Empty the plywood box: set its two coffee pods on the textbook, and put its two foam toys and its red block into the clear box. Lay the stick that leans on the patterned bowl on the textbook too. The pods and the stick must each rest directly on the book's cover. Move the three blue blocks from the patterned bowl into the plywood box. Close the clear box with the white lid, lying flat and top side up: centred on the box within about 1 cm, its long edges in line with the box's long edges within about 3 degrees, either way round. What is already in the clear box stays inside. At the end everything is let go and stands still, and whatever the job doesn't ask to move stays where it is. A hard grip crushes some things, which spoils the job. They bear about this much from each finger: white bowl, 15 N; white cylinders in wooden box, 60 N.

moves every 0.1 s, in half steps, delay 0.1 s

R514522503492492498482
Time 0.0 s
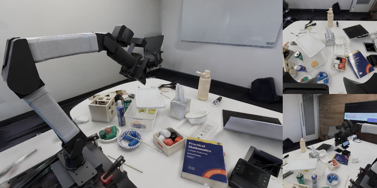C526 R497565413553565554571501430074

R526544507483484496482
R539572506472474497495
R542596506461468499506
R542602506460460500500
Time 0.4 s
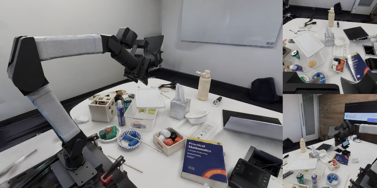C526 R501567414553565554574495433058

R540598507460456497500
R542594506462454496500
R543588508465452497500
R546586509466452495500
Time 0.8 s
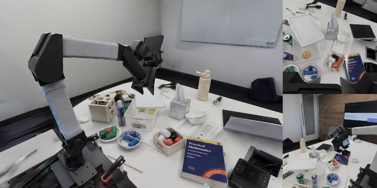C526 R508584415542577548586482453055

R549582509471450495500
R547582510472450497500
R545582511472448497500
R545584511473446498500
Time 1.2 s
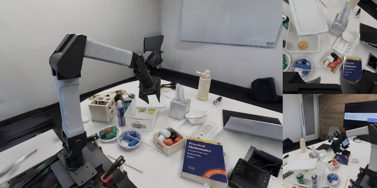C526 R516596416533584543594475476055

R544586510473446498500
R543588508474446500500
R539592506475446502500
R537594505476444503500
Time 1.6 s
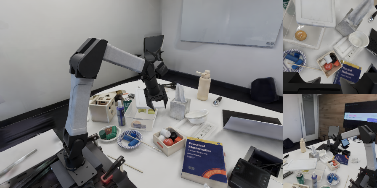C526 R523608418524589539596472504055

R535596503477444505500
R535596503480444506500
R533594503483446506500
R522570500487458506500
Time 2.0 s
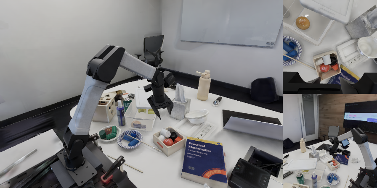C526 R530621420513593534592476531055

R513564499492466505500
R510560501493472504500
R507564500494476506500
R504566495493480507500
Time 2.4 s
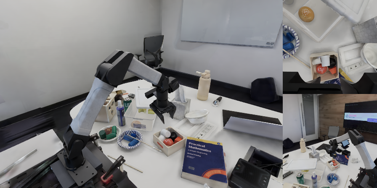C526 R534627420509594532586477545055

R500554493494486509500
R497548492495492508500
R496544493497496507500
R493546493496496509500
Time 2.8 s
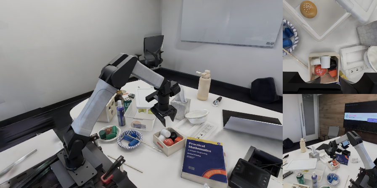C526 R535632421506595530582478552055

R490550492496498509500
R490552492496498509500
R491550489496498509500
R491546489496498509500
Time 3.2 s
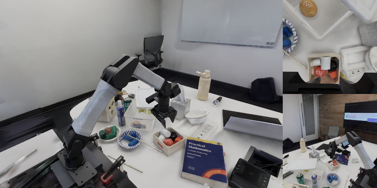C526 R535635421505595530582479553055

R491540489495498508500
R492534491497500507500
R493530493497500507500
R493530493497500507500
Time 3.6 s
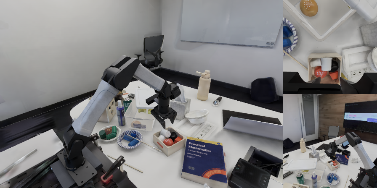C526 R535636421504595530582480553055

R492530491497500507500
R492528491497500507500
R494518494
R496508498
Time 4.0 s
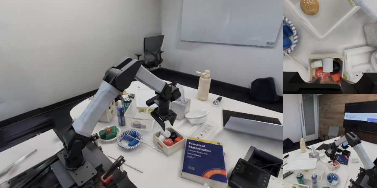C526 R534640420502596528583483553055

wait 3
R495520496499498503500
R491536496498498504500
R490542495497498507500
R487544494497498507500
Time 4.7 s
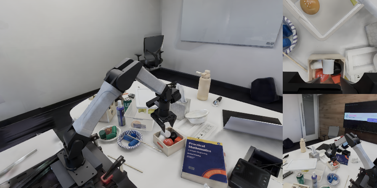C526 R534643420501596528583483554055

R491536496
R494530499
R493524497
R494522499
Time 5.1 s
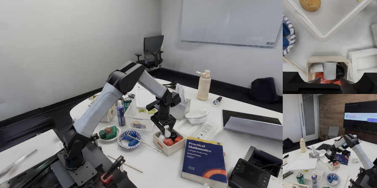C526 R534647420499596528582484555055

R497520502501500502500
R499520503
R500518504
R498514501
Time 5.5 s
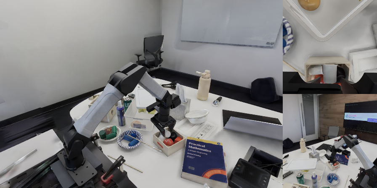C526 R534650421499596529582484555055

R497512499
R497506499
hold
hold
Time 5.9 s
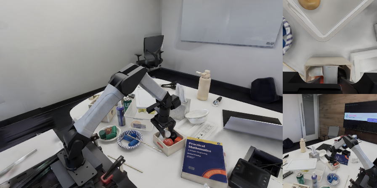C526 R534651421499596529582485555055

hold
hold
hold
R497502499500500500493
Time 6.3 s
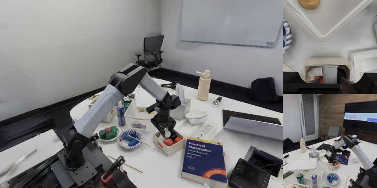C526 R534651421499596529582484555055

R497502499500500500493
R496502498500500500487
R496502498499500503487
R495502496499500503487
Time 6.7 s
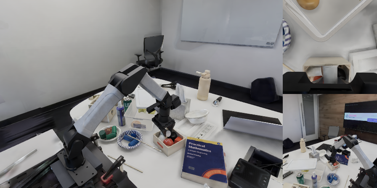C526 R534651421500595530582483555039

R496502498498500501487
R495502496498500501487
R495502496498500501487
R495502496498500501493
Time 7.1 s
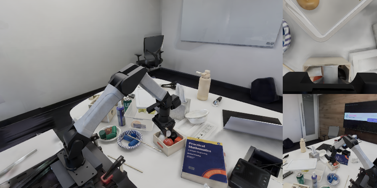C526 R534651421500595530582483555037

R496502498498500501493
R496502498498500501493
R496502498
R496502498
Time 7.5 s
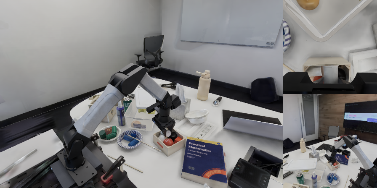C526 R534651421499595530582483555037

R496502498
R496502498
R496502498
hold
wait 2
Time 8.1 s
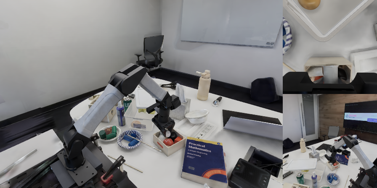C526 R534652421499596529582484555037

hold
R509476506504500495490
R518452513508500490490
R525430517510500486490
R534408523513500482490
R543384530517500478490
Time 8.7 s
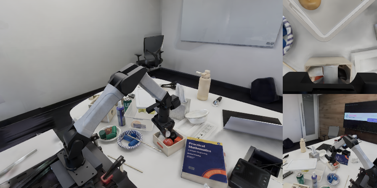C526 R533651420499596529582485555037

R547370532519500474490
R557368499521508477490
R563376465525514484490
R565410435525520494490
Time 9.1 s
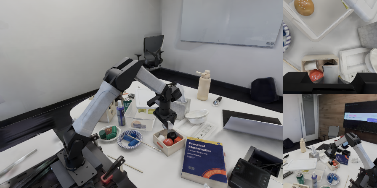C526 R538640423506594534581475553037

R562440422523522499490
R551462427521520503490
R528466463517510501490
R527474468518508503490
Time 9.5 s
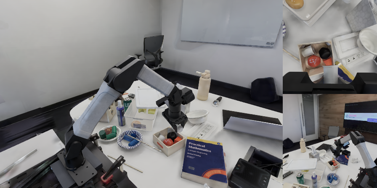C526 R548634407511590541588472538037

R530484457520510506490
R533494448521514508490
R535494454518512505490
R538502452518512505490
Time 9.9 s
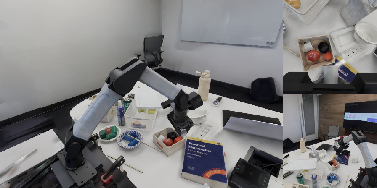C526 R551633399510588547592474529037

R541506452520512509490
R550504449523514507490
R550490463519510500490
R555484460521510499490
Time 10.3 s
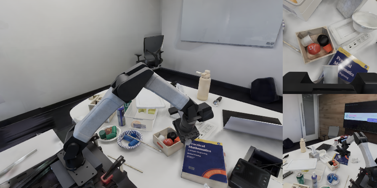C526 R554638388508585552596480518037

R560482457522510500490
R566486451523512499490
R569492437524516501490
R567498431524518501490
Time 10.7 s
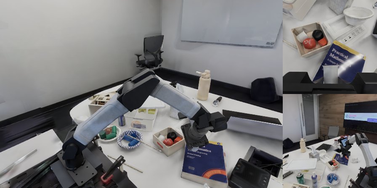C526 R559639381507581558598484510037

R568500435524516501490
R559508448523512499490
R553512461519508497490
R544512472517506496490
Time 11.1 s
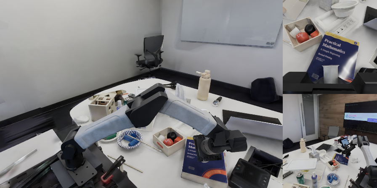C526 R566642368509576564599490497037

R537502483513504494490
R532502494509502492490
R528500499506500491490
R524504501505500490490
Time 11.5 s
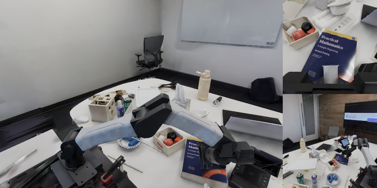C526 R568647364510572568600493493037

R523506499504500491490
R521504499505500492490
R515508498504500495490
R517510496503500493490
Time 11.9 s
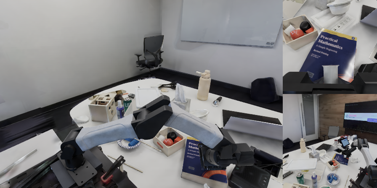C526 R569649365510572569599493493037

R521508496502500492490
R524502497504500491490
R521498496502500492490
R523498495502500492490
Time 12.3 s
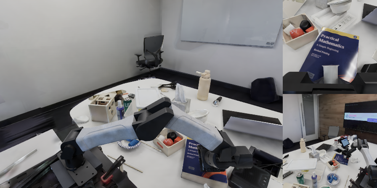C526 R569651365509571570600494493037

R523498495501500490490
R523498495501500490490
R520498494500500493490
R513498494
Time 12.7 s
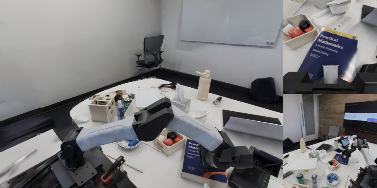C526 R570651365511571570599492493037

R510498494
R504496495
R502496496
hold
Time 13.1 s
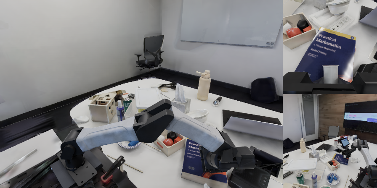C526 R571652364512570570599490493037

hold
hold
R500498500499500498516
R502498499499500498517
R500498500500500500513
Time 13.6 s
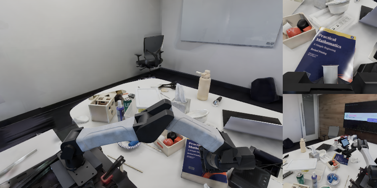C526 R571651364512570570599490493047

hold
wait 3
R512456500500500493500
R523414499499500487500
R514390507494500490512
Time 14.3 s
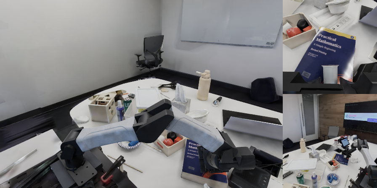C526 R571651364512570570599490493052

R510370515489502490512
R497372535483504492505
R472394556481504500500
R455422574478504507500
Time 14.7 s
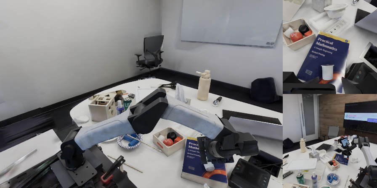C526 R572637364515574566599487492064

R445450578479506511500
R444462572476510511500
R444462564476512511500
R462462541483512506500
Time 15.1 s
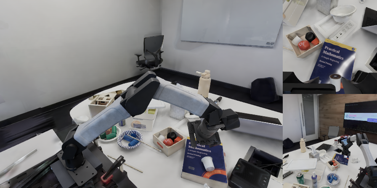C526 R563632377510582557599491494064

R463462543483512504500
R457466551482512505500
R448468559478512507500
R461468551485510502500
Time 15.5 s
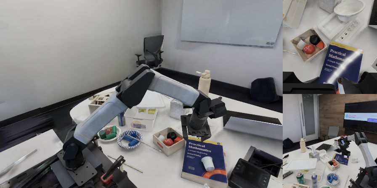C526 R558630383509587549600495492064

R458474553485510502500
R452482552482510505500
R447486555478512507500
R458484546484510505500
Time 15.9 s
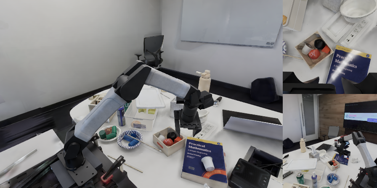C526 R551630394506592539600498490064

R455492545484510505500
R455502541483510506500
R450512541481512507500
R446520546480512510500
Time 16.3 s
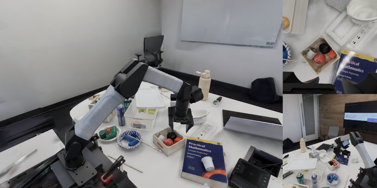C526 R545631402504595531599499488064

R448536545481510512500
R457548537481508512500
R468550525484508508500
R477542520487508506500
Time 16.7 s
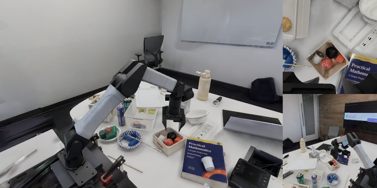C526 R537636409500597522599503487064

R483528518490508504500
R492522517494506502500
R494520513
R495522510
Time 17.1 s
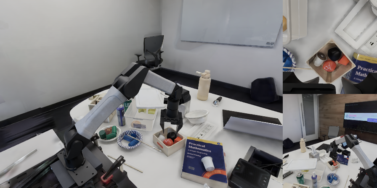C526 R535641410498598517599505484064

R496522509
R495526510
R492528510
R491526508
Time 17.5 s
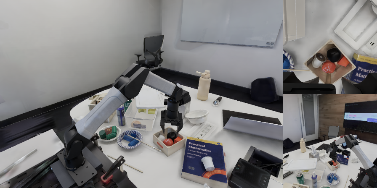C526 R536643410499598518599504483064

R488520508
R488516508
R488512508
R488512508
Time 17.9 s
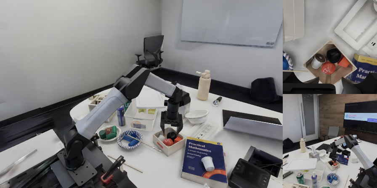C526 R536644410499598517599504483064

R488512508
R489512505
R489512502
R493508500
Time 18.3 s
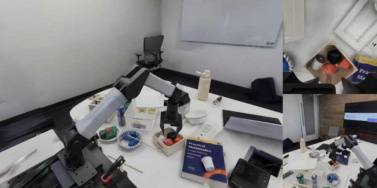C526 R535645411499599517598504483064

R496504498
R496502498
R496502498
R496502498
hold
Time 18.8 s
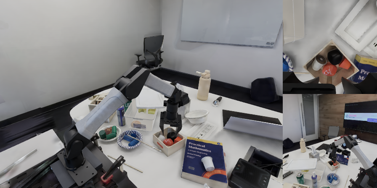C526 R535645411499599517598504483064

hold
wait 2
R494524494499496506500
R488542493496494509500
R488544493496494509500
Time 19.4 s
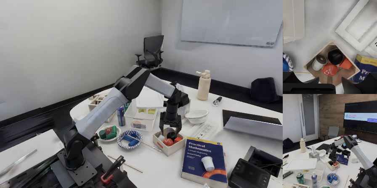C526 R534647411497599516598506483064

R495540496499494506500
R506524501
R510518505503496498500
R507520503
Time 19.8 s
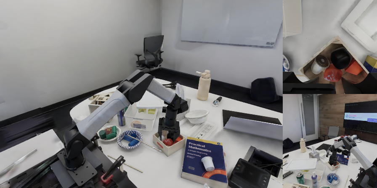C526 R532654409493599513598509484064

R504516500
R508512502
R511512502501498497500
R514512503
